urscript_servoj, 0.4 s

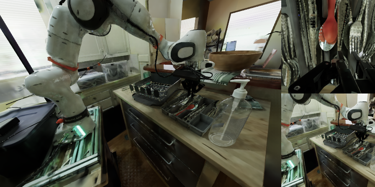R joints -15 33 -2 -94 4 132 -28, 683 -190 94, 9 1 -100, -17 99 -1, 16. Camera 215 -554 383, 30 85 -43, 92 -38 -11
servoj([-0.2541, 0.5743, -0.0326, -1.6360, 0.0696, 2.3015, -0.4974])
rq_move(206)

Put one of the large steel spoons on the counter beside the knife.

servoj([-0.2686, 0.6118, -0.0208, -1.6249, 0.0967, 2.3583, -0.5120])
